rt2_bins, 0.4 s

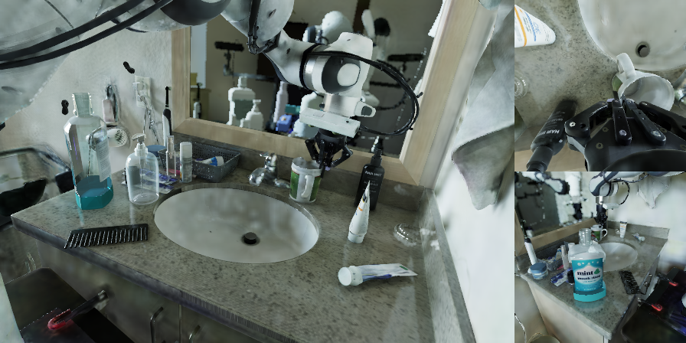R 717 -147 93, 0 7 -100, 1 100 7, 6. Camera -24 -376 397, 80 46 -39, 53 -84 9

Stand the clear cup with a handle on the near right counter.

0 128 128 157 128 128 128 254
